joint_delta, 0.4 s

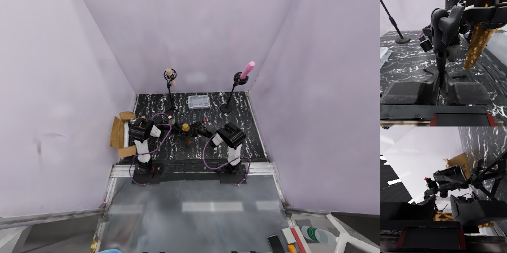R joints 36 108 27 82 -29 113, 264 25 152, 42 91 -1, -35 16 -92, 44. L joints -16 113 34 78 79 1, 276 53 97, -9 -100 0, -100 9 1, 13. Camera -197 -22 977, 50 2 -87, 1 -100 -2

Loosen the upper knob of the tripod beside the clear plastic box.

R500503501492502505499 L497511484462502497487
